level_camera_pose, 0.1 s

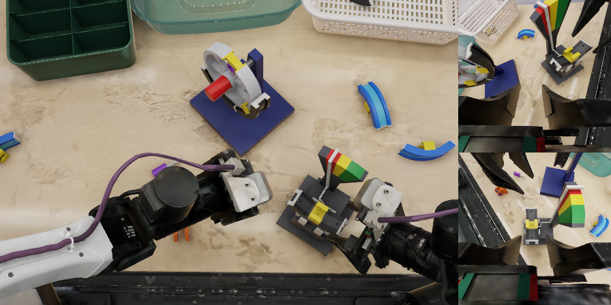R 171 731 142, -72 47 51, 57 -3 82, 60. L 28 737 215, 81 36 45, 39 24 -89, 50. Camera 848, -1 94 33, 100 1 0
R543683285428547551557497582060 L507684304581536545539524411050

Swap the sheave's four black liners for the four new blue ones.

R542684286427546550556498583060 L507684304581536546539524411050
